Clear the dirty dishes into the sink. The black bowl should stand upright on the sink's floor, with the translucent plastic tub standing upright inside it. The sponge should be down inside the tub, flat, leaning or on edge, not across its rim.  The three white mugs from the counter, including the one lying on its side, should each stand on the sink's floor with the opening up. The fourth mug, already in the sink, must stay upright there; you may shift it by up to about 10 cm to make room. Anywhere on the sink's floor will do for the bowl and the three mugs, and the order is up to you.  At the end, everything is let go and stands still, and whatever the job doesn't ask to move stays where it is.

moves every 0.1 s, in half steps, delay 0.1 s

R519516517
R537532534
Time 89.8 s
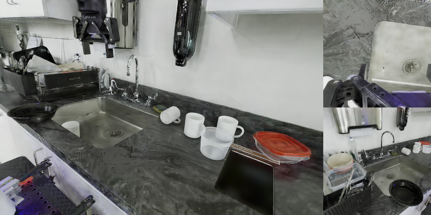C521 R454511383503600506411500545086e382445281

R544536539
R555544548
R563548554501500498500
R570548559502500495500
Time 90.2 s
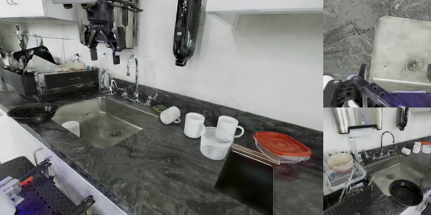C521 R458517388503600506411500546086e386442286

R574548561502500495500
R576550560501500492500
R578550561501502492500
R581550560502502490500
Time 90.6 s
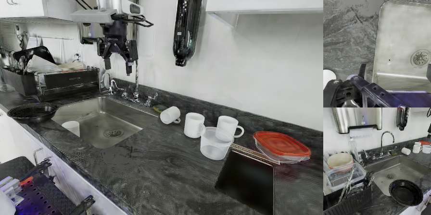C521 R468526397505600508412500548086e393437297

R581550560500502489500
R582550558501504487500
R581550560501504487500
R583550561501506487500
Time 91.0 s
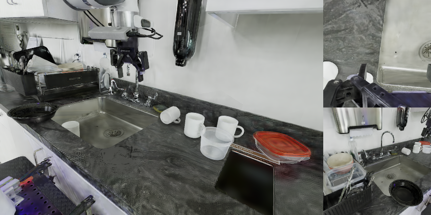C521 R476533404509599509413503549086e399435306

R581550560501508487500
R583550561501508487500
R582550562503510488500
R582550562503510488500
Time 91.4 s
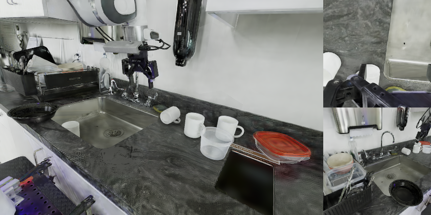C521 R485541413513599511414506551086e406435318

R582550562503510488500
R581550564501508487500
R581550564501508487500
R581550564503508488500
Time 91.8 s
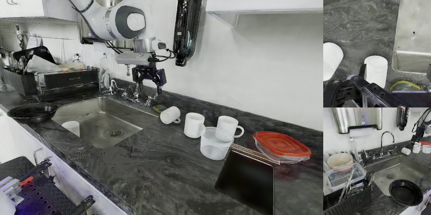C521 R495548421518598512416509554086e414437329

R579550563503508488500
R574546559502508490500
R562536547501506492500
R556528542501504492500
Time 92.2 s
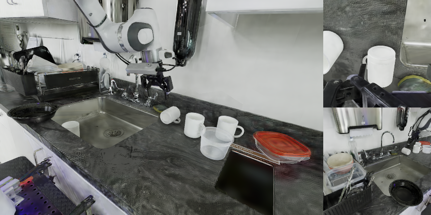C521 R503556429522597512418511556086e421440339

R550520535501504494500
R545516531501504494500
R541512527502504495500
R536510522502504495500
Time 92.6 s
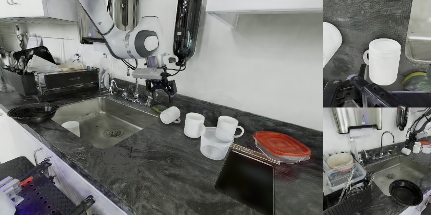C521 R508560434523597512418512557086e425444346

R531508518502504495500
R528506517502504495500
R526506516
R526506516
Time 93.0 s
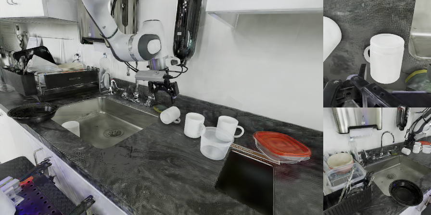C521 R511563436524596512419513557086e428446348

R525504513
R520500509
R517498505
R515494505
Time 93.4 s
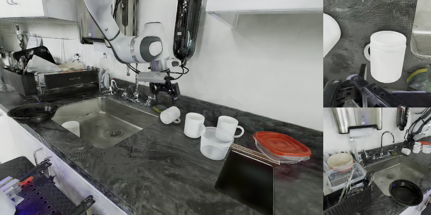C521 R513564438524596512419513557086e429447350

R514494504
R512494503
R510496502
R506498501
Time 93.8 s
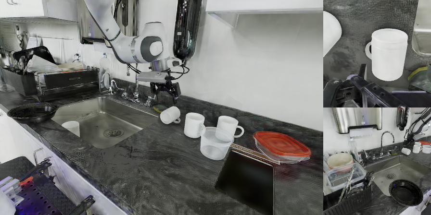C521 R514563438525596512420513558086e429447350

hold
hold
hold
hold
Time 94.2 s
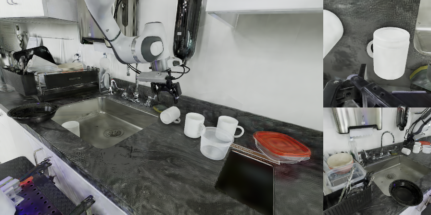C521 R514563438526596512420514558086e429448350

R507528503500498500500
R515550506500496500500
R516552507
R517558510
R517552512
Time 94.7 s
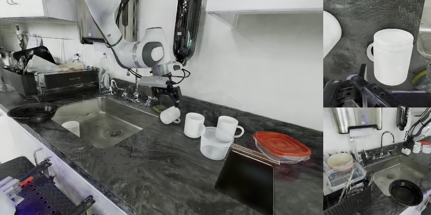C521 R516569438526596513420514559086e431450353

R515546511
R511536509
R509530509
R507524510
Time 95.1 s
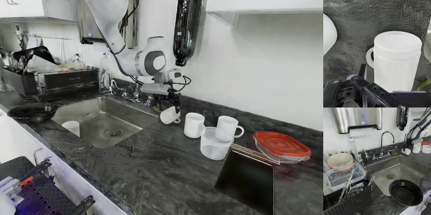C521 R518576439526596512420514559086e434453356

R505520509
R503518508
R504518506
R504518506
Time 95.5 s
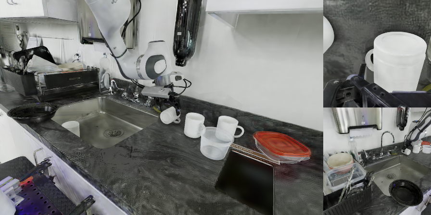C521 R519579440526596512420515558086e436455358

R502514505
R502510505
R500504504
R498500504
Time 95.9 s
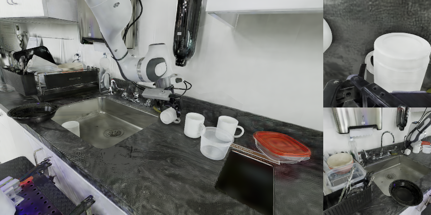C521 R520581440527596512420515558086e437457359

R497498503
R497498503499494502500
R497500503
hold
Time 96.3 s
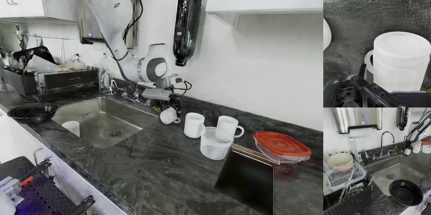C521 R520581440526596512420515558086e437457359

hold
hold
hold
hold
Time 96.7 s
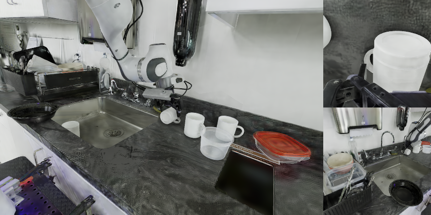C521 R520581441526596513419515556086e437457359

hold
R498500499499502502460
R498500499499500502460
R498500499499500502460
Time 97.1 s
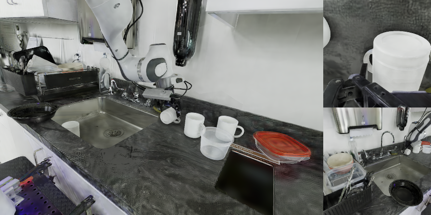C521 R520581441526596513419514556078e437457359

R499500497500500500460
R499500497500500500460
R499500497500500500460
R499500497500500500460
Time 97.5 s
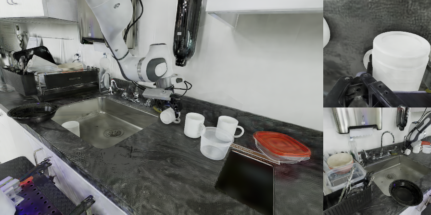C521 R520581441525596513419514556068e437457359

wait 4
R498474495500504500490
R495450491500508500490
R483424469500516500490
R474400449501526498490
R463400427501534498490
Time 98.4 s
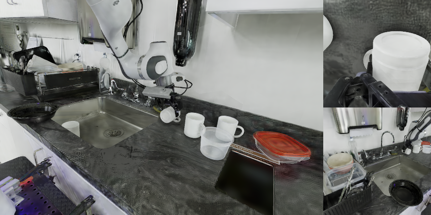C521 R520578439525596512420514558068e436455357

R447410411501536498490
R439426405499536497490
R434442401499538497490
R433452398502540496490
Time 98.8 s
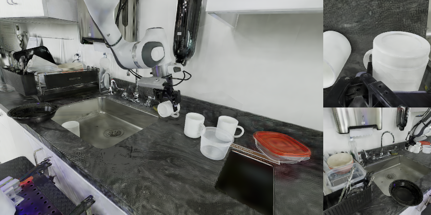C521 R515568430526596508430513570068e429447350

R437460404502538496490
R436468404502538496490
R436472404502540496490
R439476412502538496490
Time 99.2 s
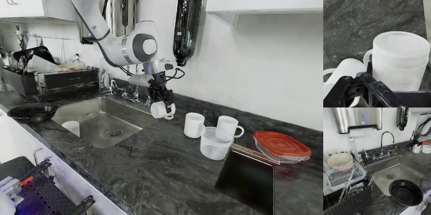C521 R508565417527596502443514581068e423441341

R439484412504538495490
R439492412504538495490
R440496414504536495490
R439508416504536495490
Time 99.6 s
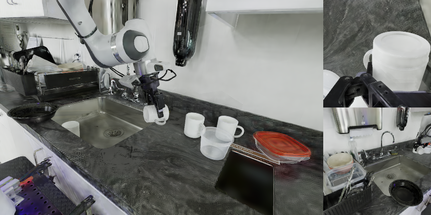C521 R501566405527596497458515589068e418438333

R440514419504536495490
R444520423504534495490
R461510445504526495490
R473514457505522493490
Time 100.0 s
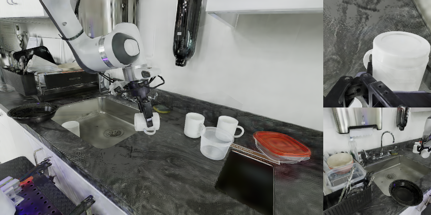C521 R493571393525596491472516595068e416436328

R481516470507518494490
R484520473508516492490
R486520478508514492490
R492512488508512492490
